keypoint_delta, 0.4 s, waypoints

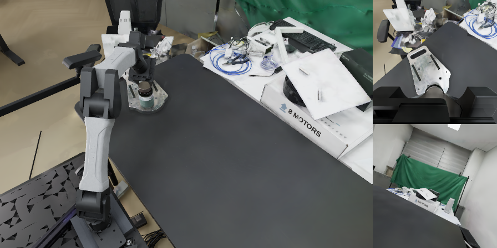R -178 719 844, 7 82 57, 99 0 -14, 50. Camera 862, 0 76 65, 100 0 0

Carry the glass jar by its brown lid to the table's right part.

R513469476546499495461498505
